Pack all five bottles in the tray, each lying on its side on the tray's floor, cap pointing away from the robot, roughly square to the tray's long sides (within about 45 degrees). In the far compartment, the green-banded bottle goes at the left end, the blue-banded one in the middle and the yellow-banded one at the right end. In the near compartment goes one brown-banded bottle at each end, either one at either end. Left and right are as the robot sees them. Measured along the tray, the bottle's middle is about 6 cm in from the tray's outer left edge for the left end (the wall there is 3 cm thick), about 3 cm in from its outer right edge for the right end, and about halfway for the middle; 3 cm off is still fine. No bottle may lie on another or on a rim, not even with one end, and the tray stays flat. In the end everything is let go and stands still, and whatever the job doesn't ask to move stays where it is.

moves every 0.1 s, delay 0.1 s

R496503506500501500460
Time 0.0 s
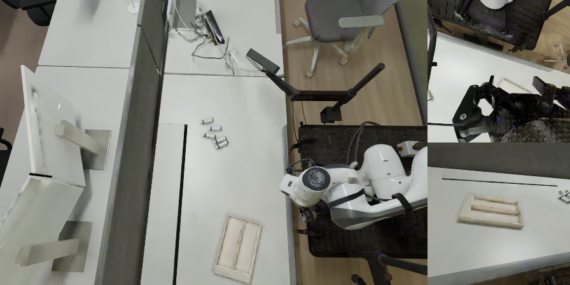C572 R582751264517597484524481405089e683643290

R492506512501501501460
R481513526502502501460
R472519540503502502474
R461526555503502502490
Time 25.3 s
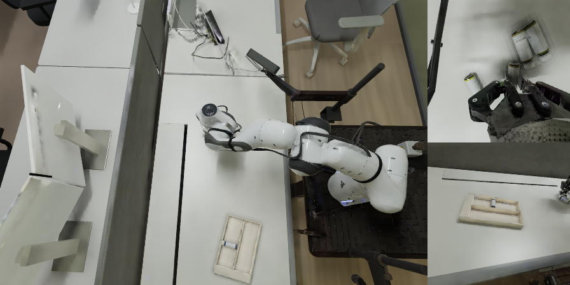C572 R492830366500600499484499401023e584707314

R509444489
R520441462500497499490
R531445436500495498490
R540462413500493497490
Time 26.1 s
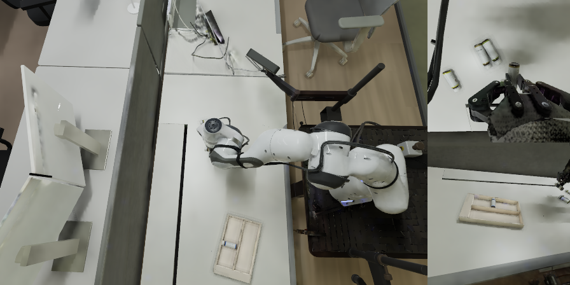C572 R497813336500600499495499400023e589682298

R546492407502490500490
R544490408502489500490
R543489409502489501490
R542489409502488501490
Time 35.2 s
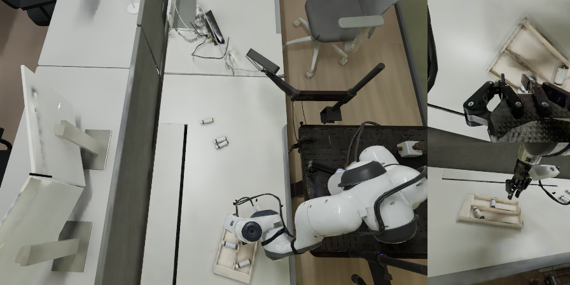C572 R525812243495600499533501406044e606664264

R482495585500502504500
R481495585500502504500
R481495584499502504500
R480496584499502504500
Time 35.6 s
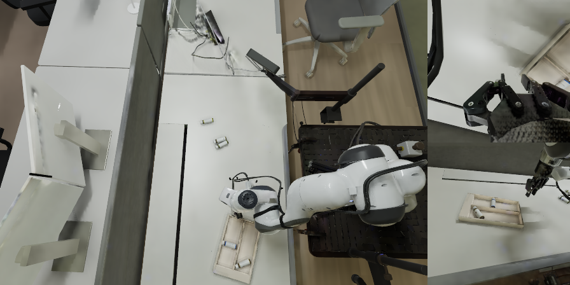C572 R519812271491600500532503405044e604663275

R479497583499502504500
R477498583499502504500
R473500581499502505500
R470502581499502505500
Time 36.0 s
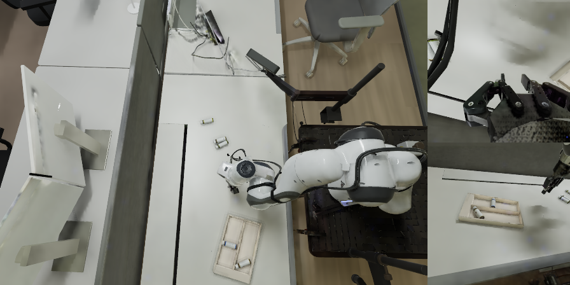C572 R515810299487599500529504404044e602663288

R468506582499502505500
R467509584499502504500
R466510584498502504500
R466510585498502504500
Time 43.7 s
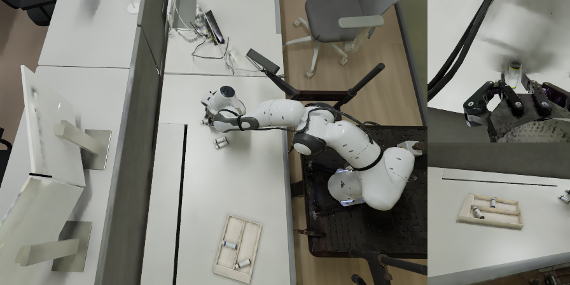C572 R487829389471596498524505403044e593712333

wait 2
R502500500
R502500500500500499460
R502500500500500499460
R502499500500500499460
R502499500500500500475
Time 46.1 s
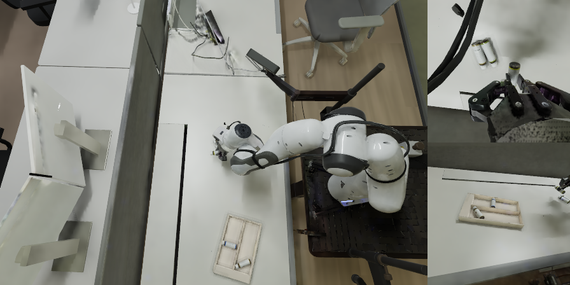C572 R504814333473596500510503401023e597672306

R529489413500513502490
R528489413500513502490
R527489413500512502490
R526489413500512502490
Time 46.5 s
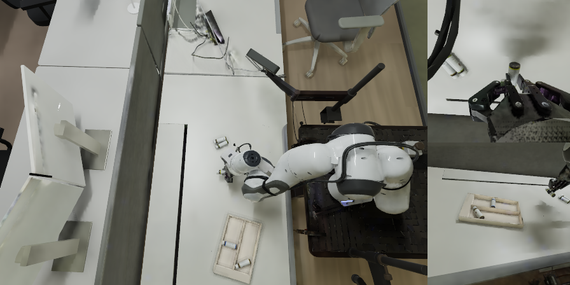C572 R512814306474597502499502400023e599667289

R525489413500512502490
R524489412499511503490
R523490412499511503490
R522491413499510503490
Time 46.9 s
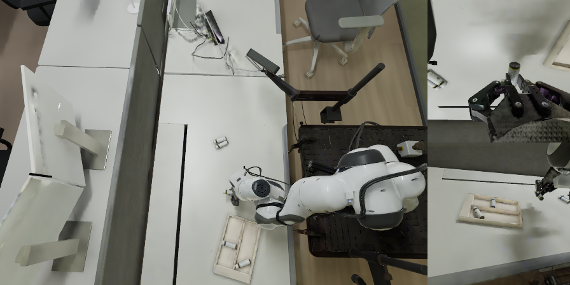C572 R520813279475597505488502401023e605664269

R522492415499510503490
R515500423499509502490
R509508431499509501490
R496517453500508501490
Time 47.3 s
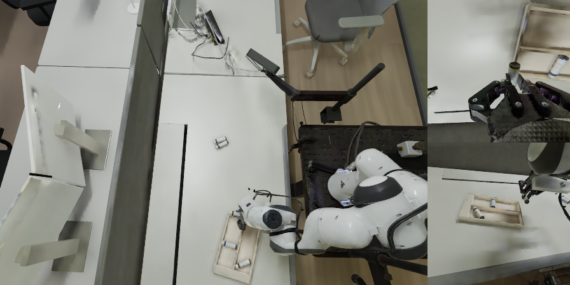C572 R528812253474596506479500402023e613664252

R484525471500507502490
R477525486501505502490
R476523493501503502490
R480516494
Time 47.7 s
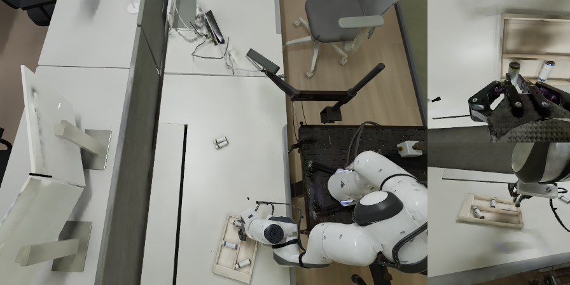C572 R528816245474596507474501403023e615668244

R485510493
R489505491
R492503490
R493502490
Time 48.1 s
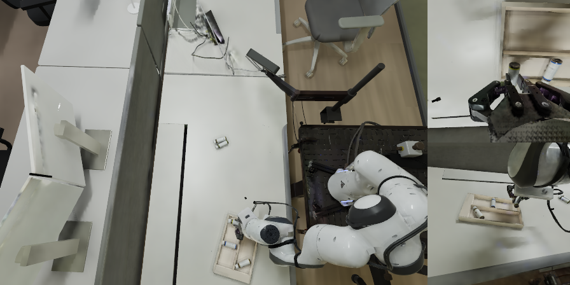C572 R525819246474596509474502403023e613672242

R493503490
R494503492
R495503495
R497503499
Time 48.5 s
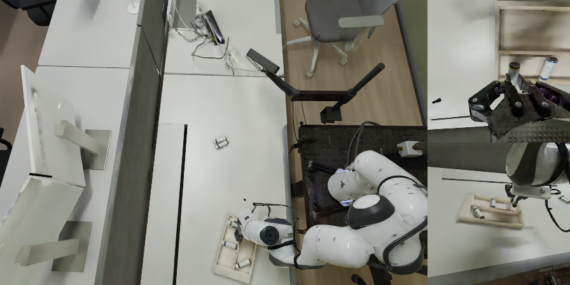C572 R524819243474596507473500404023e613672242

R498502501
hold
hold
hold
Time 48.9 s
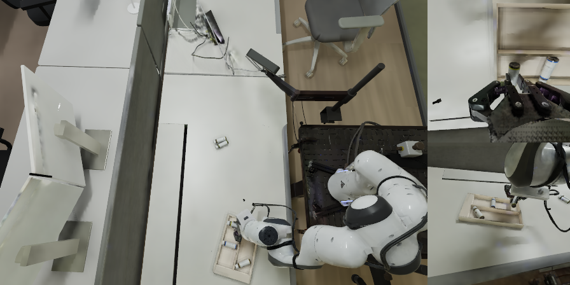C572 R524820243474596508473500404023e612673242

hold
hold
hold
hold
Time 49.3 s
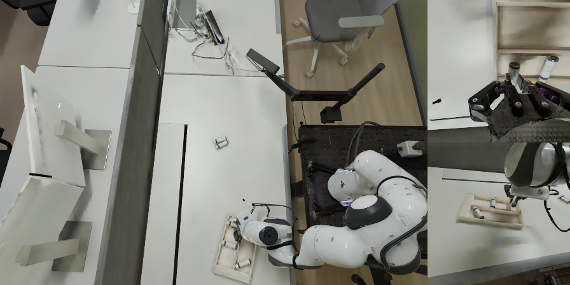C572 R523820243473596508473500404023e612673242

R499510498
R497522496
R496526497
R495527499
R496521501
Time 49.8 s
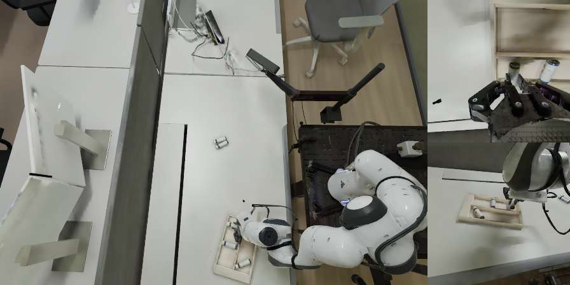C572 R524824242473596507473500404023e610675241

R498514502
R500506501
R503500501
R503498501
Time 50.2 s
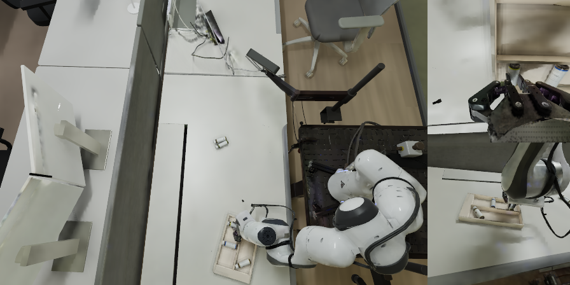C572 R523828243473596508473501404023e607679241

R503498501
R503498501
R503499501
R503499501
R503498501
R503498502
R503498502
R503498502
R503498501
R503498501
R503498500
R502498500
R501498499
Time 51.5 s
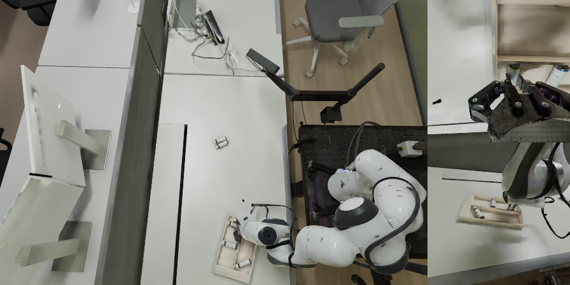C572 R524828243473596508473501404023e607679241

R500498499
R499499499
hold
hold
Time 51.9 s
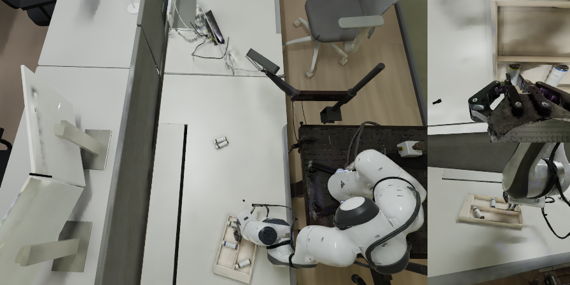C572 R524828243473596508473500404023e607678241

hold
hold
R500500500500500499517
R500500500500500499517
R500500499500500499517
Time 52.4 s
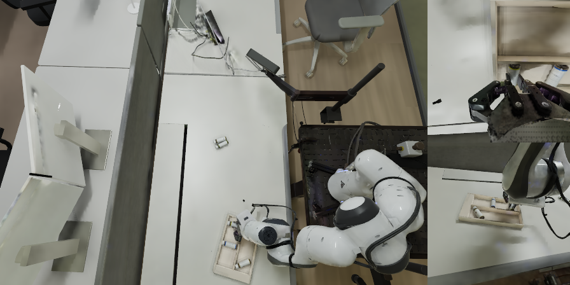C572 R524828243473596508472500404027e607678241

R500500499500500499508
R501492500
R501485500
R502467506
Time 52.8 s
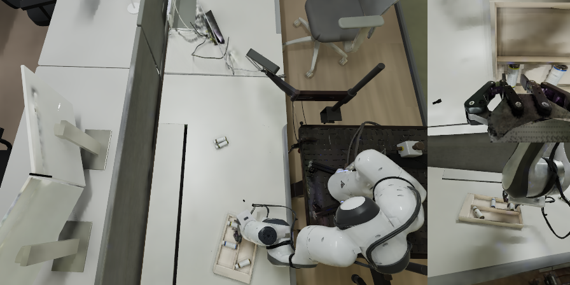C572 R524827243474596507472500404040e608677242

R505452511501498500500
R506452536501495498500
R506458558501491497500
R504473580501488495500
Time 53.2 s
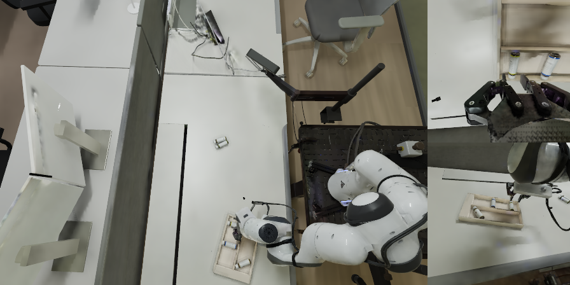C572 R523816247473596507474500403040e611670246

R500486593501485494500
R497494595501483493500
R494498591501481493500
R493500586501480493500
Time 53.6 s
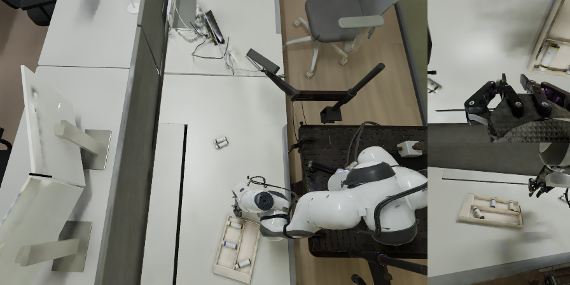C572 R523811275478597504487502401040e608663265

R491501582501479493500
R488501580501478493500
R486502581501478493500
R485503583501478493500
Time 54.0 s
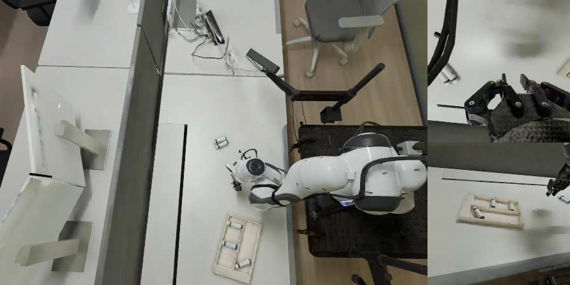C572 R522810303485599501508502400040e604661283

R484506585502479492500
R483511586502480492500
R481516586503481492500
R478524578503482493500
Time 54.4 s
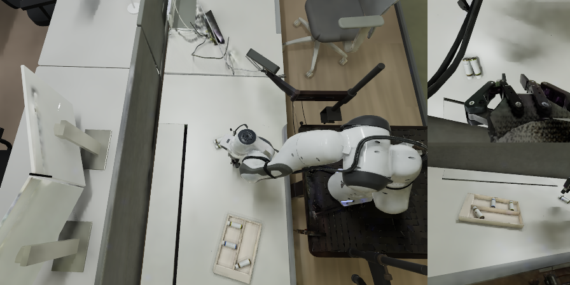C572 R520807329491600498529501404040e603663296

R475531570503483493500
R474538550503485493500
R473542534503487494500
R476540519503491495500
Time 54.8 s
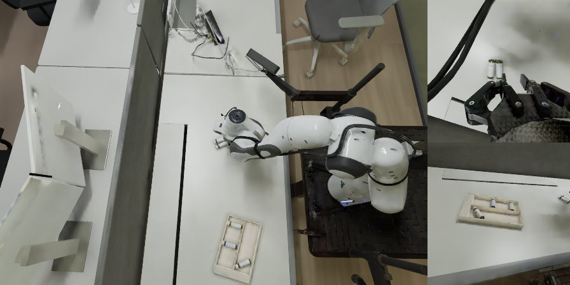C572 R516810348496600498544500410040e599670306

R480535511502495496500
R487526507502497497500
R492518507502498498500
R496513507502498498500
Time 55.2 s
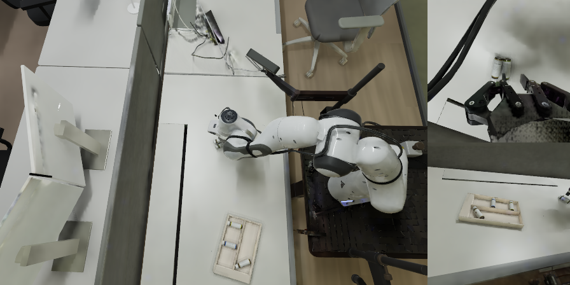C572 R511817350498600498548499412040e594678308

R498511506502498498500
R499511506502499498500
R499512505502499498500
R499512505
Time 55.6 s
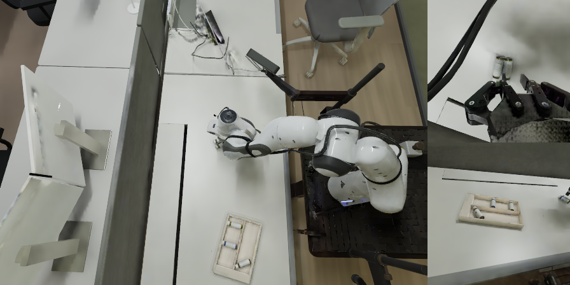C572 R510817351498600498549499413040e593679308

R499510503
R498507502
R498502501
R498499500
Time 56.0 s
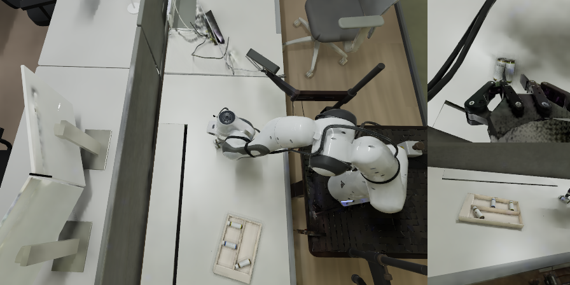C572 R510821352500600499550499414040e592681309

R500497499
R501497499
R502498499
R502498499
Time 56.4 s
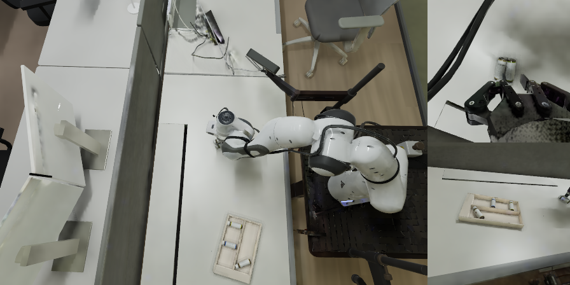C572 R509821352500600500549500413040e592682309

R502498499
R502498499
R502498499
R502498499
R502498499
R502498499
R502498499
R502498499
R503499499
R502499499
hold
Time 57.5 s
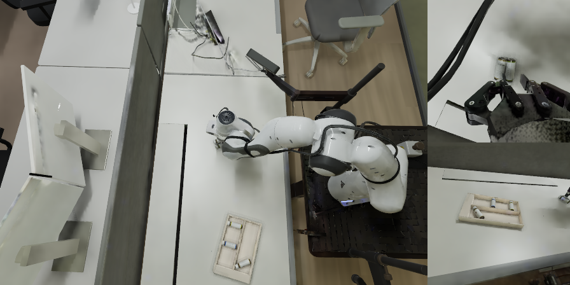C572 R510820352500600500549500413040e592681309

hold
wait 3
R500505499500501500500
R500509498500503500500
R499512498500505500500
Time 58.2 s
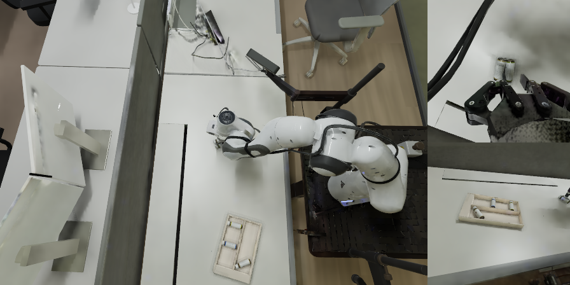C572 R510820352500600499549500413040e592681309

R498514498501505500500
R496515500501503500500
R495517501
R495518503
